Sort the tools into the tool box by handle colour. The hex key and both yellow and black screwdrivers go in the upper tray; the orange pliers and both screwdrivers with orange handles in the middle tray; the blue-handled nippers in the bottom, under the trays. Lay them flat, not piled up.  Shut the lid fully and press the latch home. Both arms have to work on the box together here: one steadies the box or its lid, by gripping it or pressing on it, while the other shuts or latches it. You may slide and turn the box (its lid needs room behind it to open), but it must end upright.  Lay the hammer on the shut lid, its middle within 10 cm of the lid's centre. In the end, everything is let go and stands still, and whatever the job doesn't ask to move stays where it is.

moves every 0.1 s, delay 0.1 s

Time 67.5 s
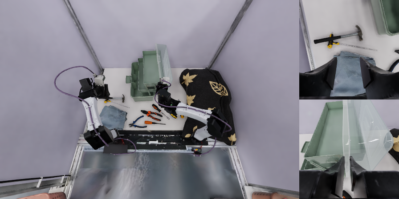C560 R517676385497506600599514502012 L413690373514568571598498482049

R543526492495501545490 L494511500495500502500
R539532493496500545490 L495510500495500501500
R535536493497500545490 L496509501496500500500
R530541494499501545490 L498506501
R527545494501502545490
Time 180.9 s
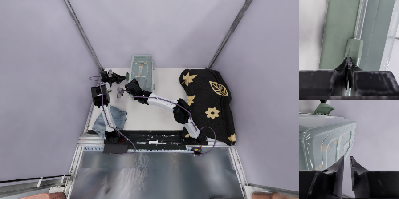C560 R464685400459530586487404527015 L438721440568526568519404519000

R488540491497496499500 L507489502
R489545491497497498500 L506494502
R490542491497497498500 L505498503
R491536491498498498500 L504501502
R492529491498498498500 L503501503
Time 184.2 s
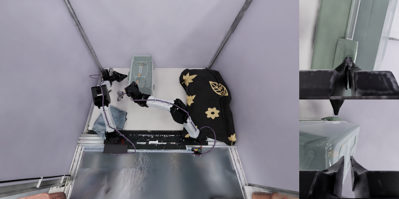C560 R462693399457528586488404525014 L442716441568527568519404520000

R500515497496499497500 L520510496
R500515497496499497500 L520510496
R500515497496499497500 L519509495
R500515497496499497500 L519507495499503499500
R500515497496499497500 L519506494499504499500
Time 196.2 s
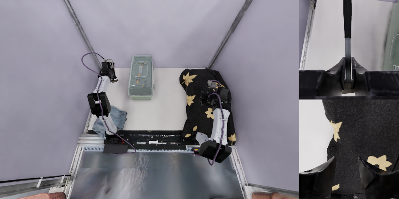C560 R596697360495571570600500507049 L416703430487563576599502515012

L572382507524514505490
L578391503523515503490
L581409498519514501490
L582425494516513498490
L575437493514511496490
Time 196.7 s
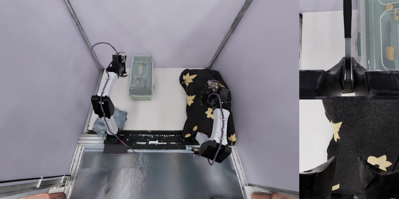C560 R596697360495572570600500507049 L443686428498561579600507497012

L568444494514508493490
L556448498514505492490
L549451501515503492490
L545452504515502491490
L545455507515502491490
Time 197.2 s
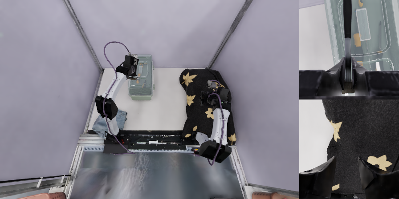C560 R596697360495572570600500507049 L465686419507566575599506485012

L537466512516501491490
L529477519517501491490
L520484523517500492490
L515485525517499492490
L515473527519499491490
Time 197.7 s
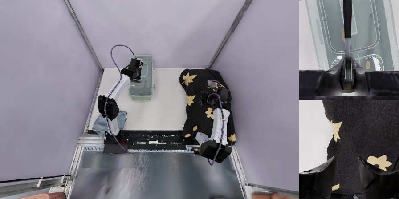C560 R596697360495572570600500507049 L472692416509568572598506483012

L515473526519500491490
L515477527518500491490
L515481527517500492490
L516484528516500492490
L517488528515500493490
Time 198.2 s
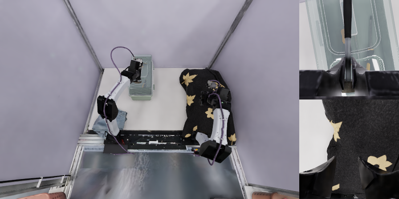C560 R596697360495572570600500507049 L472692417509565575598505483012

L517491528514500493490
L517493529514500493490
L516493529513500494490
L517493529513500494490
L517493528512501494490
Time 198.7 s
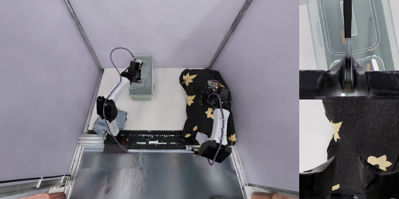C560 R596697360495572570600500507049 L472692417510563577599504484012

L517493528512501494490
L517493528512501494490
L517493528512501494490
L516493528512501494490
L516493528511501494490
L513494522511501494490
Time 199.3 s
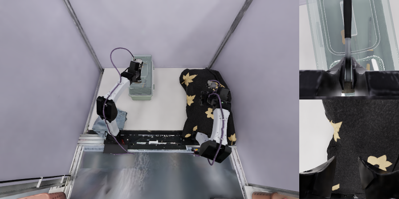C560 R596697360495572570600500507049 L472692417510563577599504484012

L510494516511501494490
L506495509511501494490
L503495503509501495490
L503495503507501496490
L503496503505501497490
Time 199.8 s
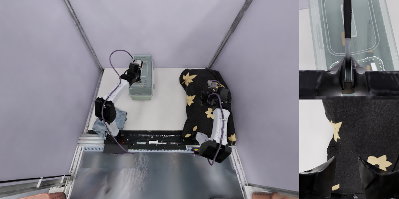C560 R596697360495572570600500507049 L472692417512557581599502484012

L504496504503501498490
L504496504503501498490
L504496504
L504496504
L504496504
L504496504
L503494503502501498514
L502492502502501498512
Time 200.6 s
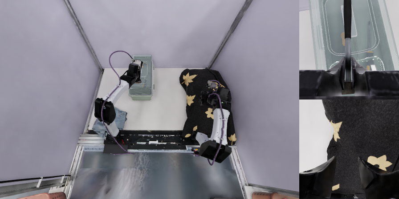C560 R596697360495572570600500507049 L472692417512556582599502484012

L502492502502501498519
L504492502502501498509
L505492501502502498507
L507492501502502498500
L507492501502502498500
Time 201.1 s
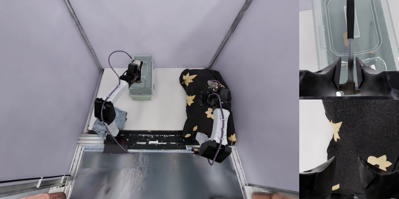C560 R596697360495572570600500507049 L470692417511556582599502485030

L507492501502502498500
L506480500
L505469500
L504450499
L504433501503501498500
L490447492500504499500
L476474482495508500500
L454510465487510502500
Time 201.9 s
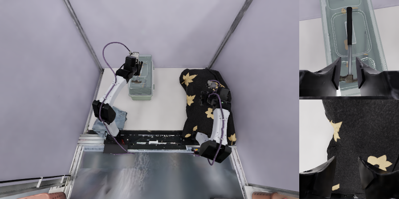C560 R596697360495572570600500507049 L470675416514554583599500483031

L436518455486510503500
L431513447489510502519
L436506445493510500519
L441505446496509500514
L443509448497508500500
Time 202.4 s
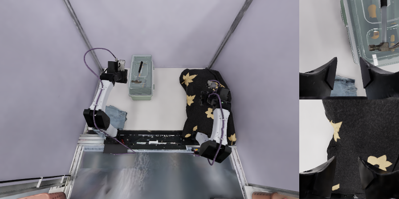C560 R596697360495572570600500507049 L442684400515570570598499481049

L448512451499506500500
L452512455500505500500
L461509461502504501500
L466505467503504502500
L474503474504504502500
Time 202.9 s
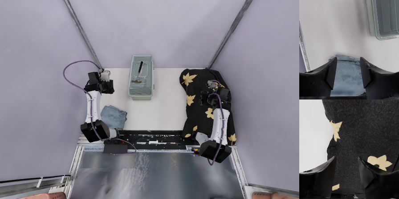C560 R596697360495572570600500507049 L419691380512574566599497485049

L479502479504504502500
L490499489504504502500
L499496496504505501500
L504494502504505501500
L505494503504505500500
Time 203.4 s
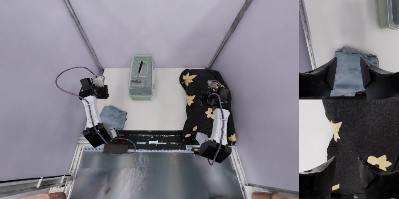C560 R596697360495572570600500507049 L410694373510574567599499486049

L504494503504504500500
L504493503504504500500
L503494503503503500500
L502495503503502500500
L500496503
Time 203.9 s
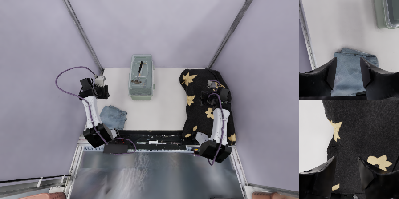C560 R596697360495572570600500507049 L412693373513573568598499483049

L499497503
L499497503
L499497502
L498498502
L498498502
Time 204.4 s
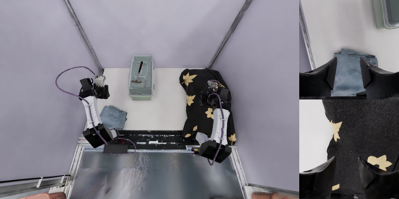C560 R596697360495572570600500507049 L412693373514572568598499482049

L498498502
L500499501
hold
hold
hold
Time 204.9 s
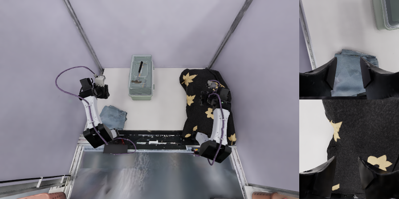C560 R596697360495572570600500507049 L412692373513571569598499482049

hold
hold
hold
hold
hold
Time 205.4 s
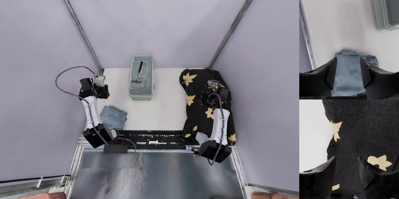C560 R596697360495572570600500507049 L412692373513571569598499482049

hold
hold
hold
hold
hold
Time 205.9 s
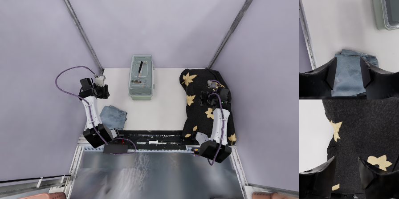C560 R596697360495572570600500507049 L412692373513571569598499482049

done
